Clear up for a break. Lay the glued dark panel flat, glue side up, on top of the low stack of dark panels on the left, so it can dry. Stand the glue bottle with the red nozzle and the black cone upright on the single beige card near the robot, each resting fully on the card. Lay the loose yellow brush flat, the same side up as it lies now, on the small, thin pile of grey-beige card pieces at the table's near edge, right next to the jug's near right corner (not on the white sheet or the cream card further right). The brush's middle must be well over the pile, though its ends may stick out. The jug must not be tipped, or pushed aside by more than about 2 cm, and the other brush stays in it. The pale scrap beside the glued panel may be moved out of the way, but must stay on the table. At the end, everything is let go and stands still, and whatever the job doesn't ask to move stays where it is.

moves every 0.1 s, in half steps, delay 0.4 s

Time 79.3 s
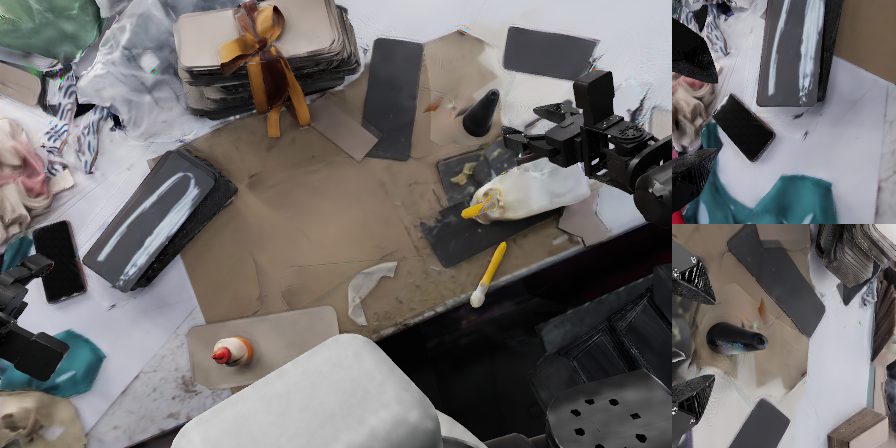C577 R585723353465572560587500550070e626624248 L375708273486595529445517418065e372602180

R494526515
R495522511
R493520513
R492524514
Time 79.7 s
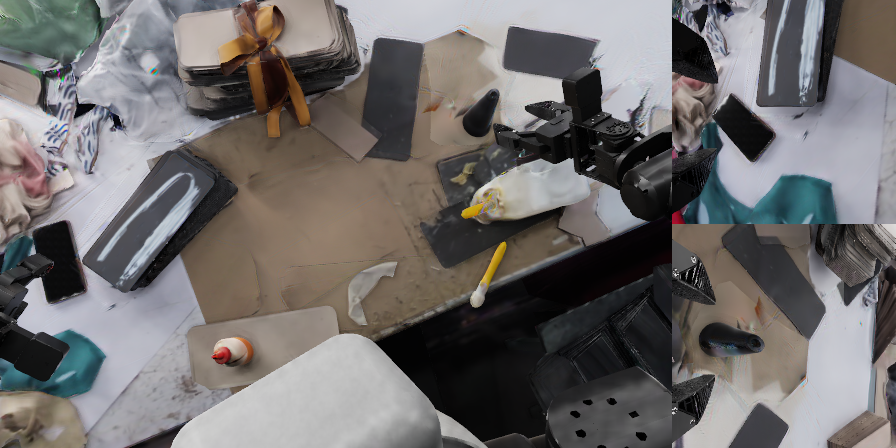C577 R582727356465572560586500550070e624627251 L375708273486595529445517418065e372602180

R492526514
R493526513
R493524513
R493522513
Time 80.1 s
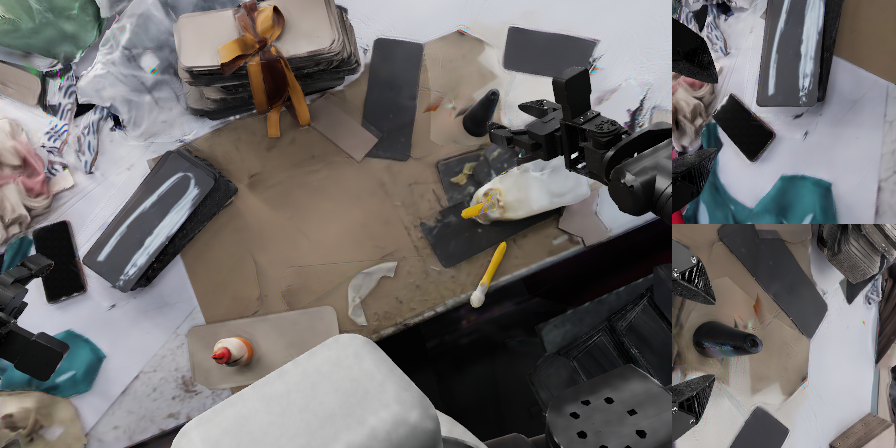C577 R581731359465572560586500550070e622631254 L375708273486595529445517418065e372602180

R495520511
R498512506
R497512505
R496514509
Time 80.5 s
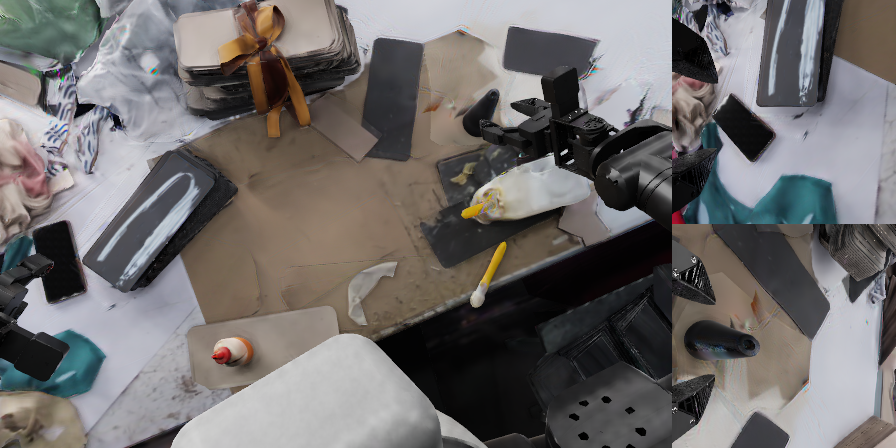C577 R579735362465572560586500550070e620635257 L375708273486595529445517418065e372602180

R494514509
R496512507
R496510507
R496510507
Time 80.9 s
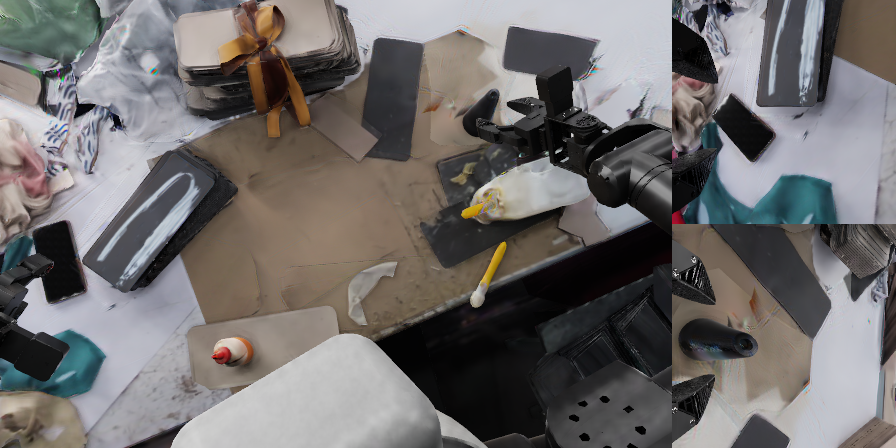C577 R578738364465572560587500550070e618637259 L375708273486595529445517418065e372602180

R498510506
R498508506
R497508505
R497506505
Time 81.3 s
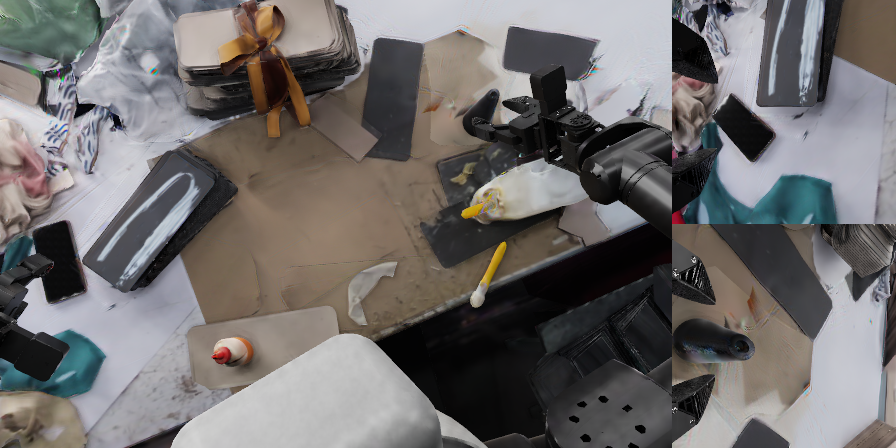C577 R577740366465572560586500550070e616639261 L375708273486595529445517418065e372602180

R498506506
R498506506
R497508505
R497506505
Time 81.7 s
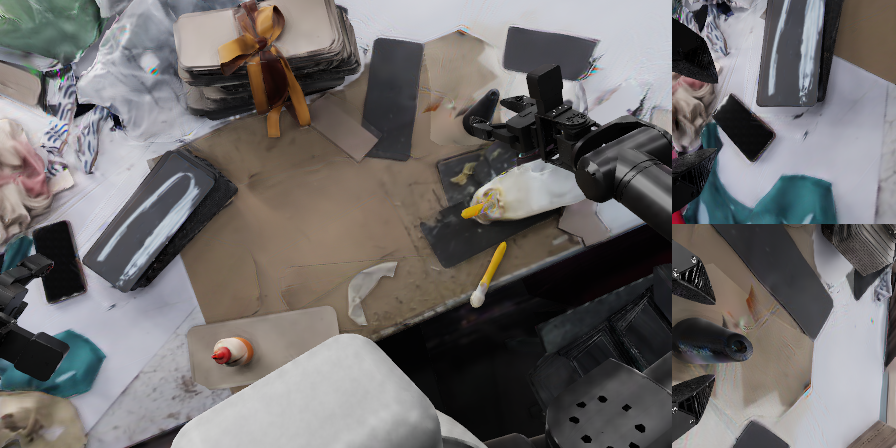C577 R576742367465572560586500550070e615641262 L375708273486595529445517418065e372602180

R498506506
R498506506
R497508505
R497506503
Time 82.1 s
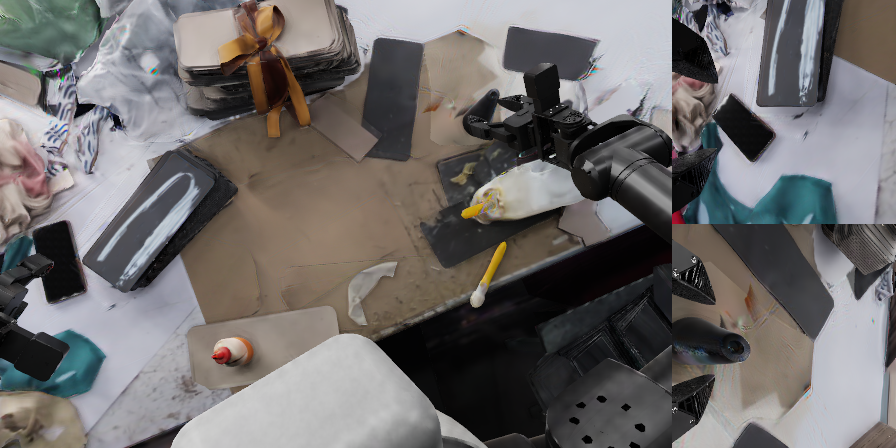C577 R575743368465572560586500550070e614642263 L375708273486595529445517418065e372602180

R499502502500500500460
R502500501500500500460
R500500500500500500460
R500500500500500500460
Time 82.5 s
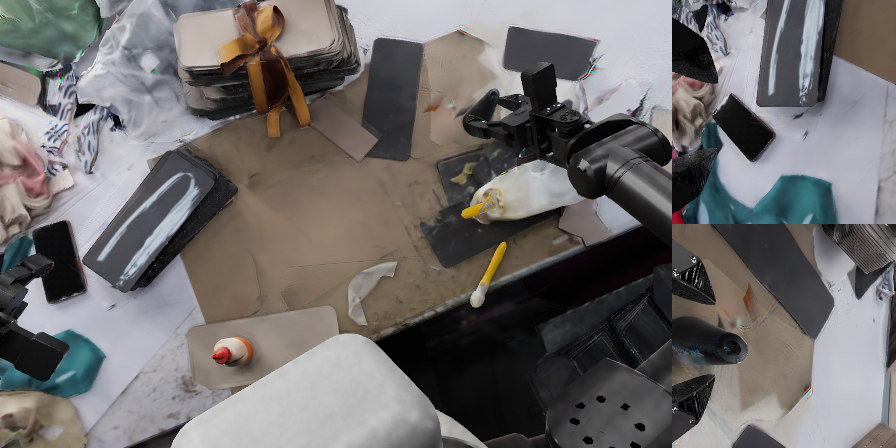C577 R575744369465572560587500550070e612643264 L375708273486595529445517418065e372602180

R500500500500500500460
R500500500500500500460
hold
hold
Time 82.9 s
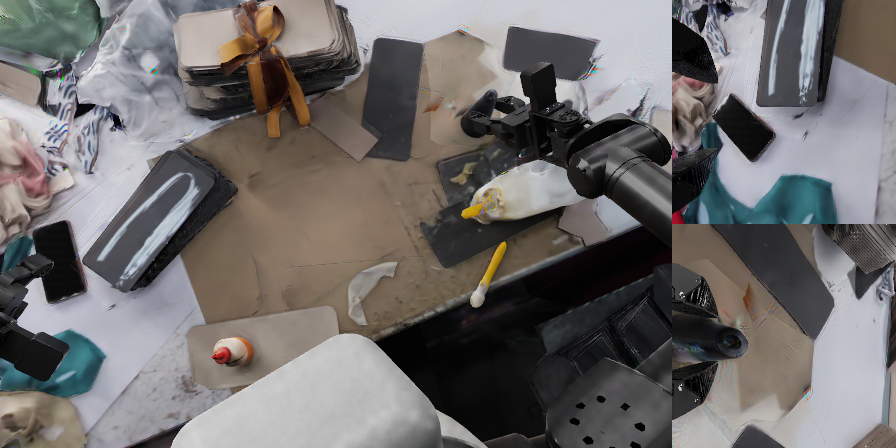C577 R575744369465572560586500550044e612643264 L375708273486595529445517418065e372602180

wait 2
R498478499
R499454498
R487426494
R474414489
R465410484
R467410485
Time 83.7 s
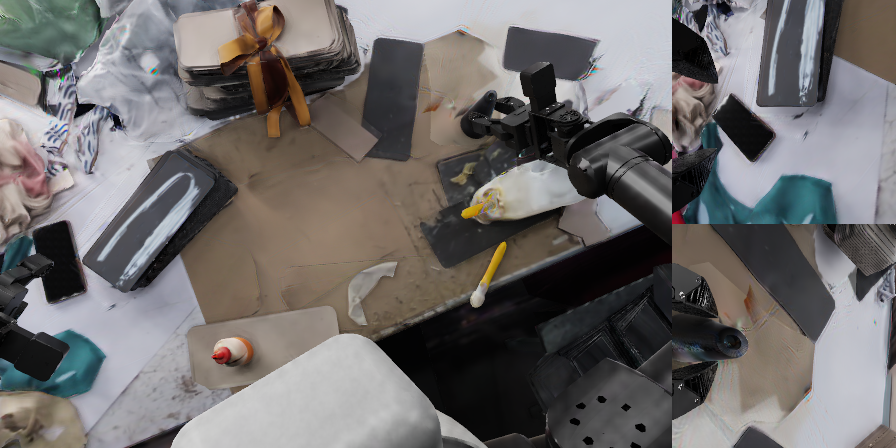C577 R575743368465573559586500551044e613641263 L375708273486595529445517418065e372602180

R479444492
R489476501
hold
hold
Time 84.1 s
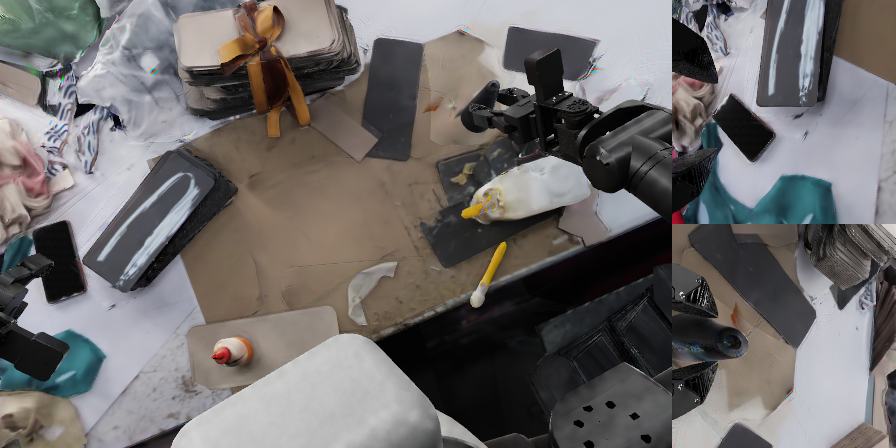C577 R570727365466573559587500550044e619634259 L375708273486595529445517418065e372602180

hold
R477508492500496500490e497504503
R412530464498482501490e487514517
R324554422493462502490e470528535
R251566372491444502490e453538554
R212560322494432500490e437538564
